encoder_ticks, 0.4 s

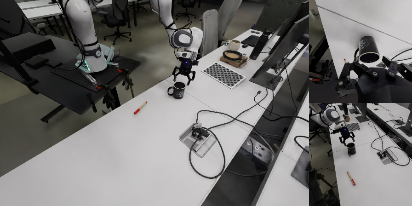R joints 60 58 -35 -100 6 134 120, 557 185 100, 1 -51 -86, 100 1 0, 87. Camera 741 -531 681, -32 60 -73, 88 48 0
2732,2703,1648,906,2116,3572,3410,87

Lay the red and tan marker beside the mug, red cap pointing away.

2702,2526,1653,659,2156,3734,3309,87
